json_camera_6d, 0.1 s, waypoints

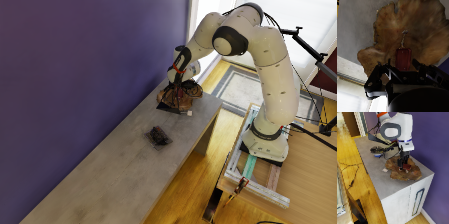R 75 -129 1350, 2 60 80, -100 -5 6, 77. Camera 1032, 0 -62 -79
{"arm": {"position": [0.075, -0.129, 1.350], "rotation": [-0.074, 0.799, -0.596, -0.997, -0.046, 0.062], "gripper": 0.077}}

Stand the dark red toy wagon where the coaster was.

{"arm": {"position": [0.074, -0.130, 1.350], "rotation": [-0.067, 0.801, -0.595, -0.998, -0.041, 0.057], "gripper": 0.076}}
